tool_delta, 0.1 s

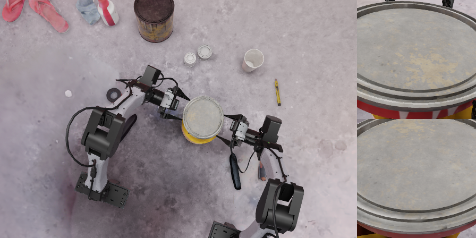R 167 1056 113, -86 34 39, 39 -8 92, 85. L 12 1049 182, 89 32 -34, -37 3 -93, 84. Camera 1291, -1 99 13, 100 1 0

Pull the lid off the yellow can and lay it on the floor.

R538490505505505494498 L534512513493503507499
